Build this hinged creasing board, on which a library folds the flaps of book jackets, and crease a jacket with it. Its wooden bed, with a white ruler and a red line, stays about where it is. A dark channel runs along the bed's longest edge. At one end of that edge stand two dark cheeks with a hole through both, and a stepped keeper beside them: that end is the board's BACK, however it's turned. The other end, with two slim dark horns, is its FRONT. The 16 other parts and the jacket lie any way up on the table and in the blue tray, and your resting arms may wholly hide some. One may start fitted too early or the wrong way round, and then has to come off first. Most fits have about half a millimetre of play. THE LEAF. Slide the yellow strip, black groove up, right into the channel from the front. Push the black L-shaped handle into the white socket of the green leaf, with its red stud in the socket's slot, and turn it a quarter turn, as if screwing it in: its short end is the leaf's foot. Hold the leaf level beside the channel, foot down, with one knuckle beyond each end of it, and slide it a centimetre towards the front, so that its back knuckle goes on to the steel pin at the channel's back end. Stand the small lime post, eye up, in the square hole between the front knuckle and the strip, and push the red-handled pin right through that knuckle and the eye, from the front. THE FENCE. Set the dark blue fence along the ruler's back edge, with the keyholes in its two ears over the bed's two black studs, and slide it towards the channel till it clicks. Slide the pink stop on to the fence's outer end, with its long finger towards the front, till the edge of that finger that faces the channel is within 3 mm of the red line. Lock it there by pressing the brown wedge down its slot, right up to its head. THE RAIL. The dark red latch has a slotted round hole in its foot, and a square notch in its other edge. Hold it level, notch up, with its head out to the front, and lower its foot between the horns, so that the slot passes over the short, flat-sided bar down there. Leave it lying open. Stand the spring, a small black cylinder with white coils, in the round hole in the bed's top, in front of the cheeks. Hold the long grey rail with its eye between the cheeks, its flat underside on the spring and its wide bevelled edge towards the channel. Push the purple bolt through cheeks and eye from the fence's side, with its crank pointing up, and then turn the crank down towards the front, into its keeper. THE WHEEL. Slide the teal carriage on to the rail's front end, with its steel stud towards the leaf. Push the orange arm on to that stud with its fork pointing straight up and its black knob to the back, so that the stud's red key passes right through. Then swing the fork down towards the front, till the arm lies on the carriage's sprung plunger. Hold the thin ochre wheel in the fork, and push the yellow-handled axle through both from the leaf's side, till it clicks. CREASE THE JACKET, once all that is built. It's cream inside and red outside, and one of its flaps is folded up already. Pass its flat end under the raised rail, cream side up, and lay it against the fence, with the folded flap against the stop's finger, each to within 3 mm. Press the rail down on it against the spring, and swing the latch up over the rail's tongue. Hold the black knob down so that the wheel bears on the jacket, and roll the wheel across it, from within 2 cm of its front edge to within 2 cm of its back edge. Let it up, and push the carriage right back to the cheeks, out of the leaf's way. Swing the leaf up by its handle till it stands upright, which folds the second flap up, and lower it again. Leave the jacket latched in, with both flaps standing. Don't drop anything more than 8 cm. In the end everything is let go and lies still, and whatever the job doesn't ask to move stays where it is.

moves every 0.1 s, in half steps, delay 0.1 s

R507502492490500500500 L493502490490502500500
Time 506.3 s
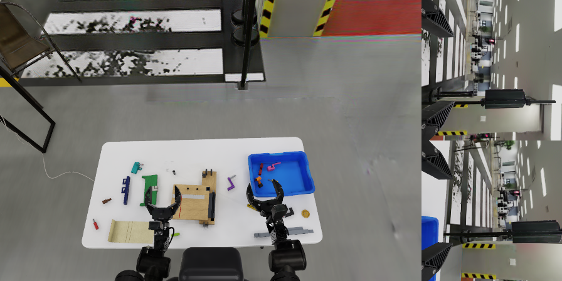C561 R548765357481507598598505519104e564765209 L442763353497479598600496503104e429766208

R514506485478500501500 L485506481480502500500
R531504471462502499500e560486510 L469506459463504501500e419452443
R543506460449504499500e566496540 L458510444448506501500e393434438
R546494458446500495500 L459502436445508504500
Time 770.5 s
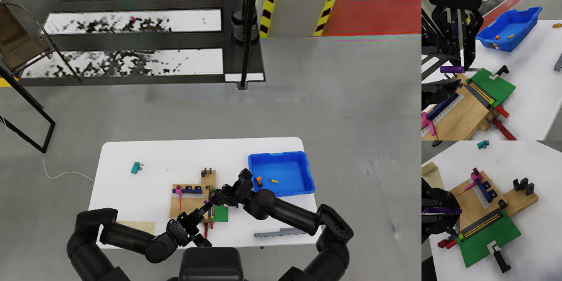C561 R496794339453588510571544445009e598730285 L490788331540570560433567467036e389725289

L500500500500500503464
L501498502502500499473
L498500501500500500488
L497500500500500500488
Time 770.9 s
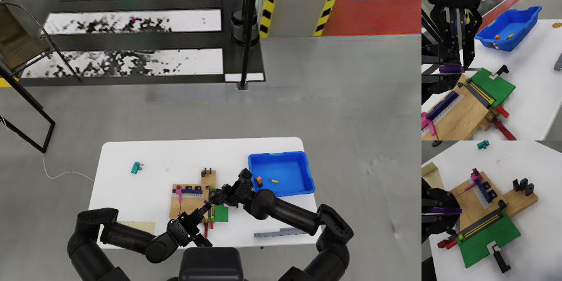C561 R496794339453588510571544445009e598730285 L491788331540570560433566467013e389725289

L497500500500500500488
hold
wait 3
R502502499500500500514
R502502499500500500510
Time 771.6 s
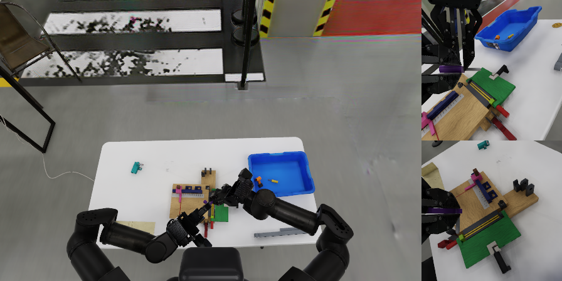C561 R496794339453588510571544445010e598730285 L490788331540570559433566467013e388725289

R502502499500500500508
hold
hold
hold
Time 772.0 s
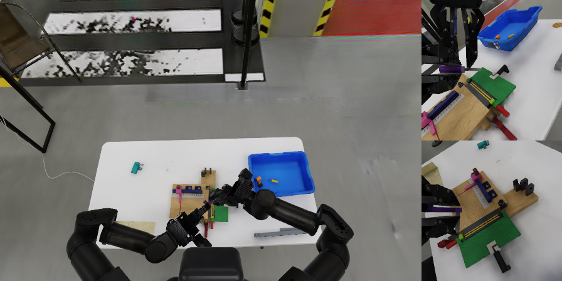C561 R496794339453588510571544445018e598730285 L490788331540570560433566467013e388725289

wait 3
R504490499
R507482500
R513470500
R517460502
R522454503e515500484
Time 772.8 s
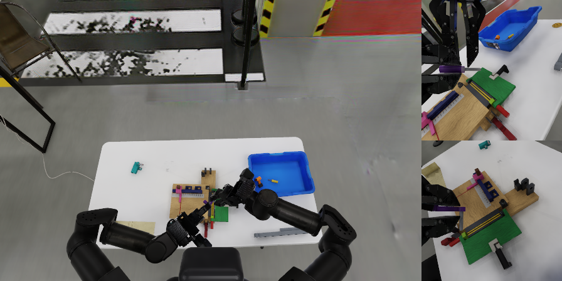C561 R498791337453588509571544445018e600729284 L490788331540570560433566467013e388725289

R522452503e513504480
R511470502
R502488503
hold
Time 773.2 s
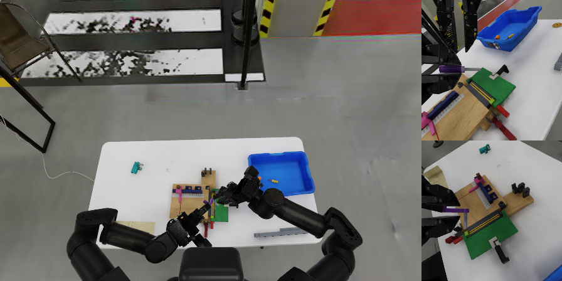C561 R501784338453588510571544445018e602729281 L490788331540570560433566467013e388725289

hold
R516502521506502495526
R531508537516502491526
R562516568528506481520
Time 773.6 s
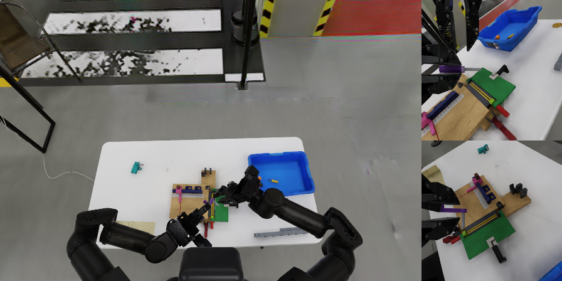C561 R503784340455588513572545446030e602728281 L490788331540570560433566467013e388725289

R583522590537508472507
R599518598540508467500
R601514594540506467500e509502486
R608506589538506464500e509504486
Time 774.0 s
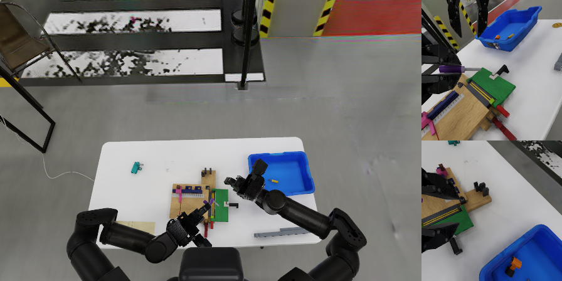C561 R520788358474588539578543455043e605726280 L490788331540570560433566467013e388725289

R612502581537506462500
R615490576537506459500
R618486569537506457500
R618474566538504454500
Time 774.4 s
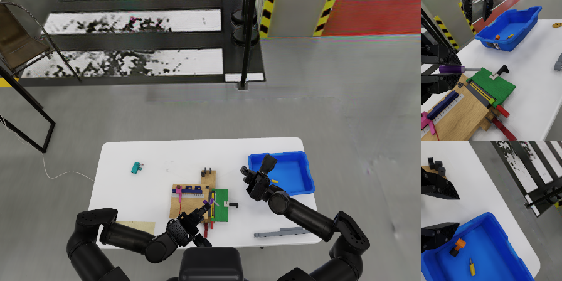C561 R543787375500577564588531463043e607726277 L490788331540570560433566467013e388725289

R620468559535504451500
R616458550534504449500
R611454544531502449500e508502484
R604448534530502447500e508504484
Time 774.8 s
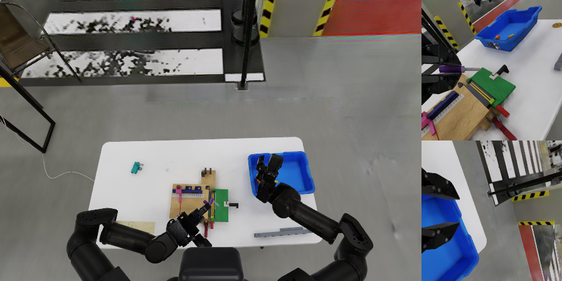C561 R566778387525552581594507467043e609724275 L490788331540570560433566467013e388725289

R601444527529504445500
R587440519526502445500
R581440514523502445500
R572432508525502443500
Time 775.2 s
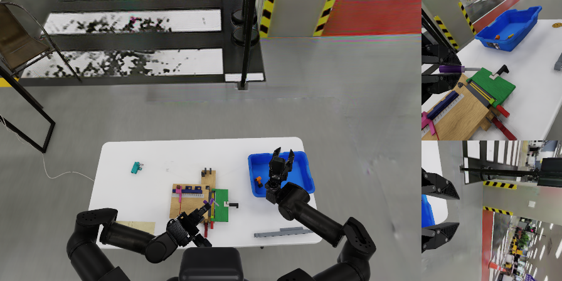C561 R585766392540521589590476464043e611724272 L490788331540570560433566467013e388725289

R562432503525502443500
R550434497522500443500
R544434495521500441500
R530434490521500441500e506500485
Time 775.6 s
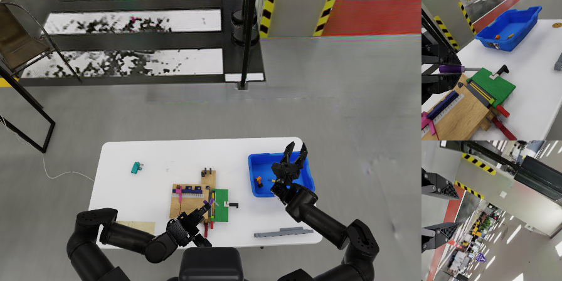C561 R596752393542487590574448458043e612722270 L490788331540570560433566467013e388725289

R520438487521500441500e506502485
R514444482519500443500
R507448480518500441500
R493454478516498442500
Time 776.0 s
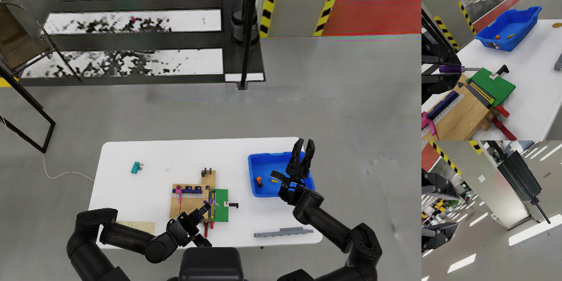C561 R599739389528458586548428449043e614721268 L490788331540570560433566467013e388725289

R486458478516498442500
R478466474518498441500
R474474472517496440500e507500482
R467486470515494441500e507502482
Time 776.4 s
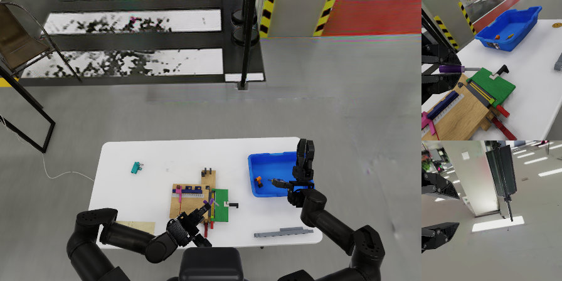C561 R594730384503439580516422440043e615719266 L490788331540570560433566467013e388725289

R467492467514496442500
R458504464514494442500
R455512464514492442500
R454524462515492441500
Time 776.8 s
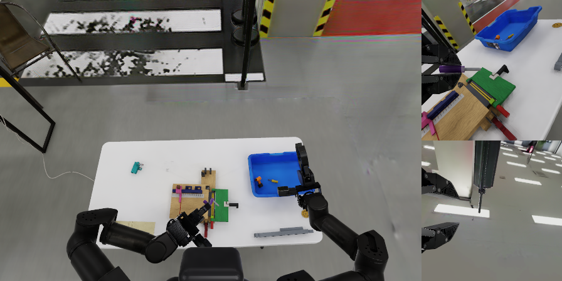C561 R585730377472436572486428431043e616719263 L490788331540570560433566467013e388725289

R455530461515492441500
R453544458511488442500
R456552455511488442500
R462564453511486442500e504502485
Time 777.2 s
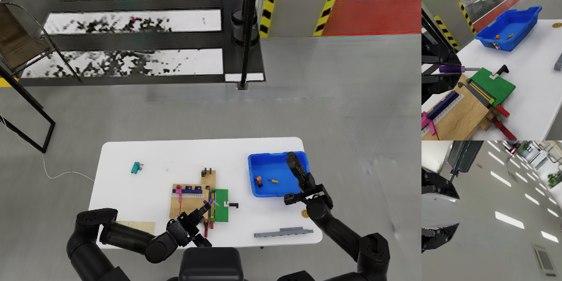C561 R574737368441449562465447423043e617717262 L490788331540570560433566467013e388725289

R463572451511484442500
R476582448511484442500
R478588444509482443500
R487598440508480444500
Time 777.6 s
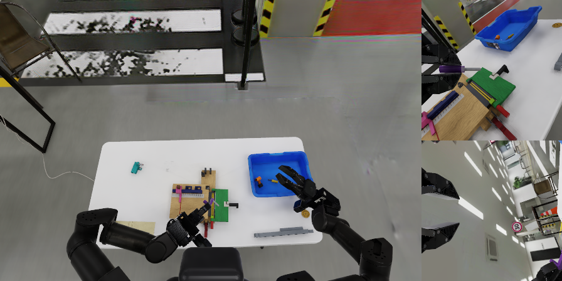C561 R565753357416475549458471414043e618717259 L490788331540570560433566467013e388725289

R492600436508478444500
R506608432506478442500
R514608429505476444500
R527608427503474448500
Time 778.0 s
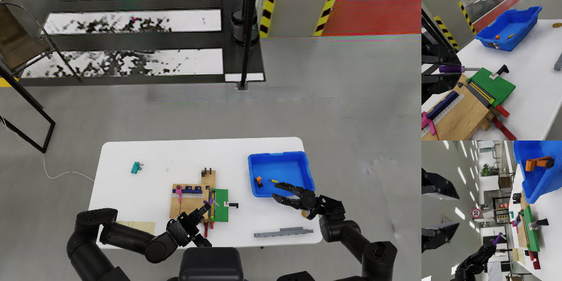C561 R564775342406511533466492406043e619716258 L490788331540570560433566467013e388725289

R536604425503474450500
R549602425501474452500
R555596423499472453500
R563590424498472454500
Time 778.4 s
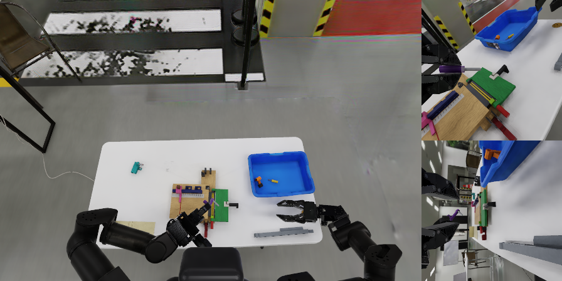C561 R571797325411544514486502401043e620715256 L490788331540570560433566467013e388725289

R570584424497474457500
R560572437498478464500
R545564446497482470500
R515540474498490484500
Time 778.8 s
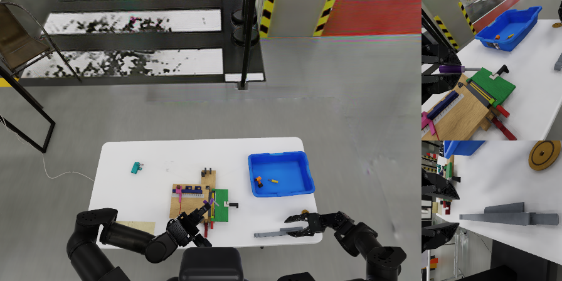C561 R583814310427568497505502400043e620713255 L490788331540570560433566467013e388725289

R495520494
R491508502
R497506500e500508493
hold
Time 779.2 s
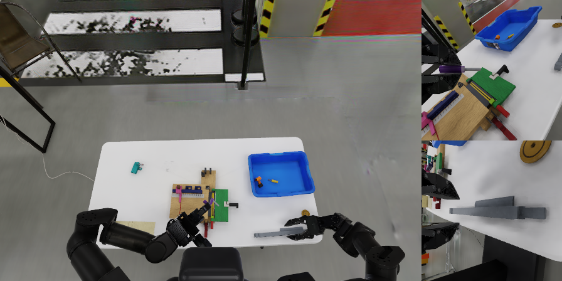C561 R584818308430571495508501400043e620714255 L490788331540570560433566467013e388725289

hold
hold
hold
hold
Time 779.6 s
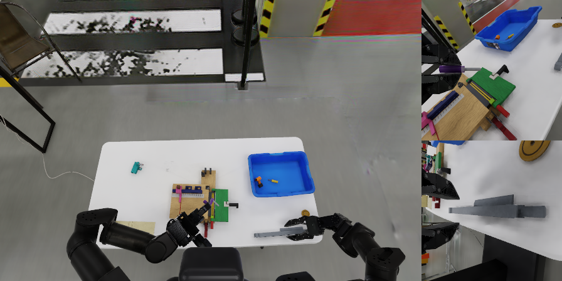C561 R584818308430571495508500400043e620715255 L490788331540570560433566467013e388725289

hold
hold
hold
hold
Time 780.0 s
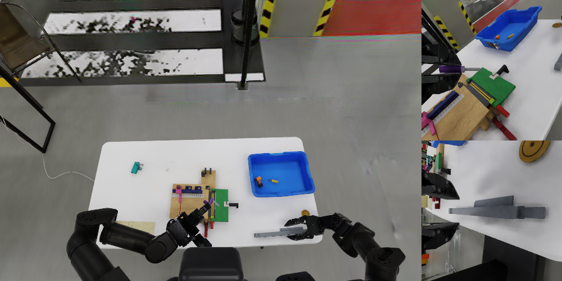C561 R584818308430571495508501400043e620715255 L490788331540570560433566467013e388725289

R483516498
R470530497
R461532495
R468528494
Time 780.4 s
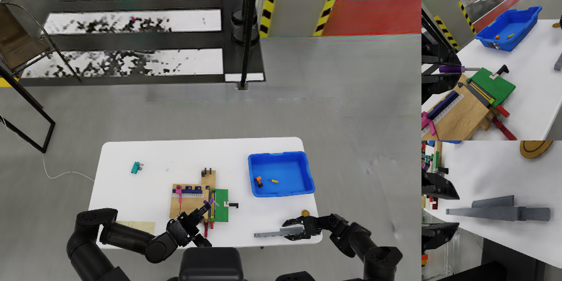C561 R581822308430572495508501400043e619716255 L490788331540570560433566467013e388725289

R481516495
R485514496
R485516496
R484516495
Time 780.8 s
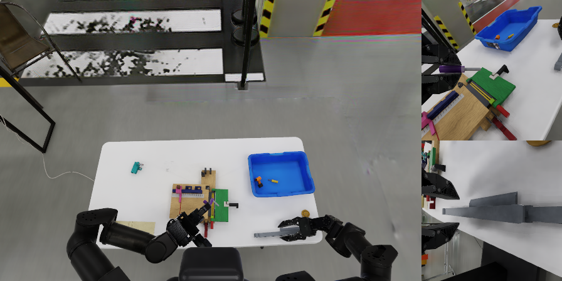C561 R577825308430572495508501400043e619718257 L490788331540570560433566467013e388725289

R486514495
R486512495
R486512495
R486512495
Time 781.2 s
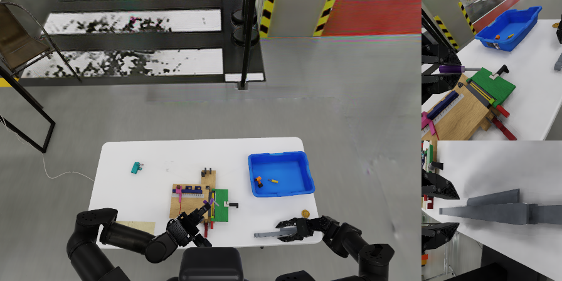C561 R575827307430572495508501400043e618719257 L490788331540570560433566467013e388725289

R489508496
R493504498
R496504498
R496502498
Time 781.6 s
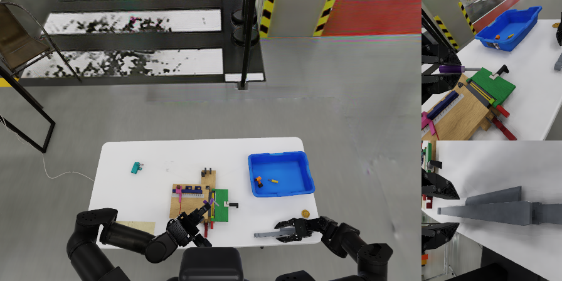C561 R573828307430571495508501400043e618720258 L490788331540570560433566467013e388725289

hold
hold
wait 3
R500500500500502500460
R500500500500502500460
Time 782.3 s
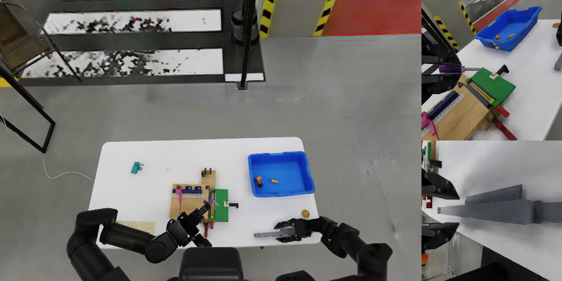C561 R573829307430571495508501400039e618720258 L490788331540570560433566467013e388725289

R502500499500500500466
R503500500500500500483
R503500500500500500483
R500500500500500500483
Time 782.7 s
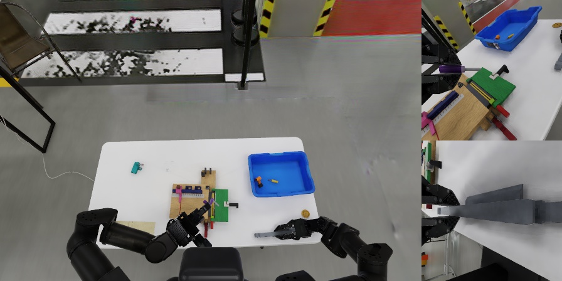C561 R573829307430571495508501400018e618720258 L490788331540570560433566467013e388725289

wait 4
R500490500 L482498499
R500478500 L462496499
R485456514500508500490 L420492498
R469440529500518500490 L390488498
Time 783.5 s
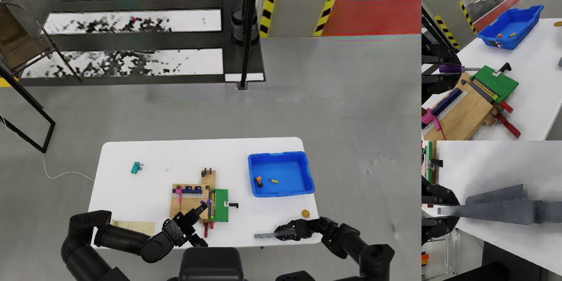C561 R573826306430572495506499400018e619718256 L485787331540570559433567467013e383722283

R430436553499534498490 L372486500
R405444570498548497490 L373484501
R382446572499552498490 L373484501
R383452571499554498490 L374482503
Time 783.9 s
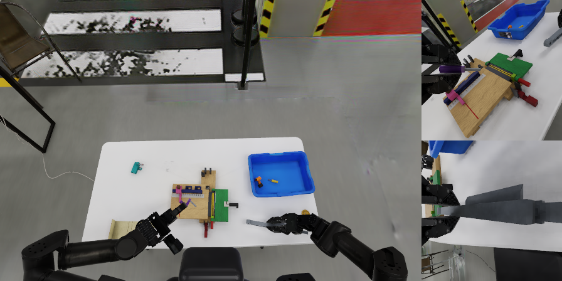C561 R560817317434574513477497403018e622710252 L460785330541570559433566467013e366709259

R382456572498554497490 L402484507
R380458573498552497490 L432488509
R376458574500550497490 L471492505
R380462576500552497490 L488496504
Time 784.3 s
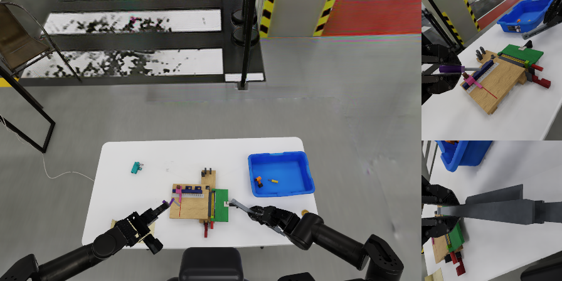C561 R539811332449577537438496422018e619713259 L443783330540570559433566467013e362702241

R378464575498554497490e433582594
R380464576498554497490e411592595
R378468577497554500490
R382476577497556500490
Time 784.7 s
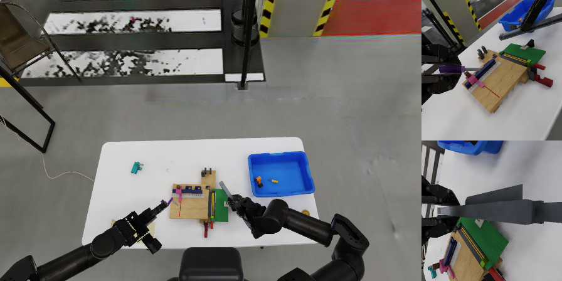C561 R516805347471580552411499454018e604728278 L443783330539570559433566466013e362701240

R382482577497558500490
R382488572496558498490
R407504556497544500490
R431516542497530500490
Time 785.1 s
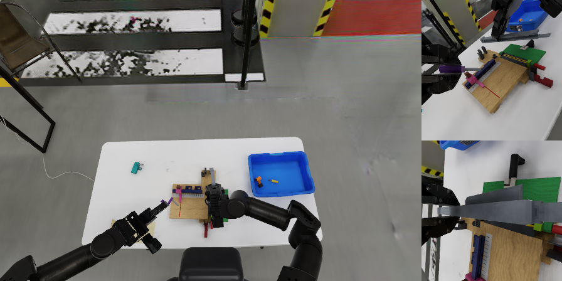C561 R495803361496582557400500493018e576742293 L443783331540570559433566467013e362701240

R474524525499516498490
R489520508
R502514503
R501506502
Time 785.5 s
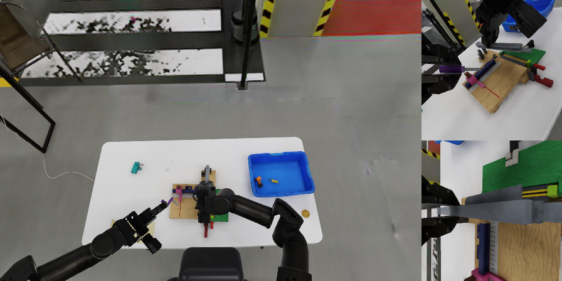C561 R489807365502582557400501502018e564745295 L443783331540570560433566467013e362701240

hold
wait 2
L492508519497496502490
L485518536492492506490
L473528581487484510490
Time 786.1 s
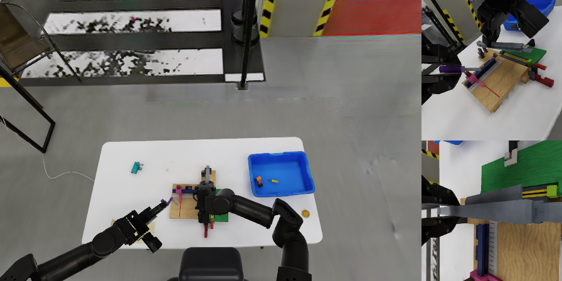C561 R489807365502582557400501503018e564745295 L442784332538572559433565464013e363702243

L468534610483476510490
L472526632482470509490
L480520633479468509490
L496512636476464505490
